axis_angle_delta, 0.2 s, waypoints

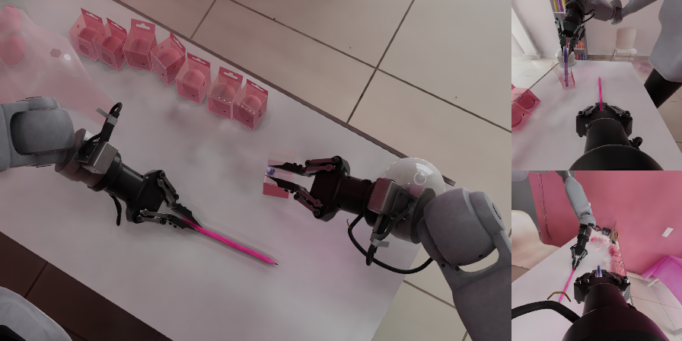R 401 112 128, -6 88 -48, 95 20 24, 14. L 290 189 8, 8 -78 -61, -99 -11 0, 7. Camera 112 -31 1112, 27 16 -95, 51 -86 0

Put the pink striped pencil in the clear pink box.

right position: -0.1 0.1 -0.2; rotation: -0.14 -0.03 0.99 0.1; gripper: 2.7
left gripper: 0.0
